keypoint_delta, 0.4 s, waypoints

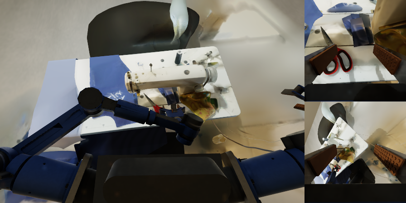R 532 540 229, -10 85 52, 74 41 -53, 75. L 105 821 300, -5 75 66, 100 0 8, 75. Camera 888, 0 93 37, 100 0 0

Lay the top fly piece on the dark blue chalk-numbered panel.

R500500500 L502529545433494507519493499
